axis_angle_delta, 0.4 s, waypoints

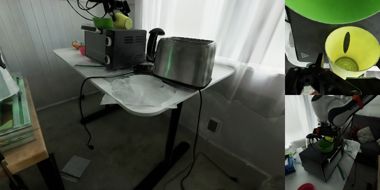R 555 57 241, 7 -46 -89, 99 16 0, 87. Camera 114 -646 258, 57 66 -48, 77 -64 3

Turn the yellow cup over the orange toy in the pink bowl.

position: 0.1 -1.0 -0.2; rotation: 0.99 0.16 0.00 25.2; gripper: 8.8
